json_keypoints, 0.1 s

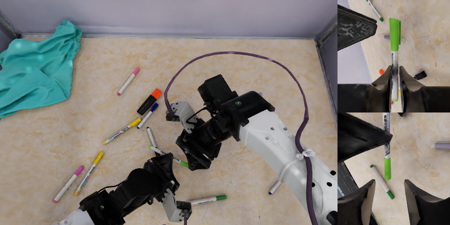R 279 -80 107, -18 54 -82, 82 -39 -43, 49. L 278 -15 81, 48 -70 -53, -52 26 -81, 9. Camera 163 -17 747, 36 1 -93, 1 -100 -1
{"right": {"points": [300.6, -144.9, 206.1, 250.8, -67.1, 122.1, 306.9, -93.6, 92.4]}, "left": {"points": [220.4, 68.6, 144.7, 270.4, -11.2, 68.8, 285.6, -18.7, 92.3]}}

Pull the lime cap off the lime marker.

{"right": {"points": [294.9, -136.6, 192.7, 244.9, -59.5, 108.4, 300.1, -85.9, 78.9]}, "left": {"points": [220.4, 68.6, 144.7, 272.8, -12.3, 72.4, 283.2, -17.6, 88.6]}}
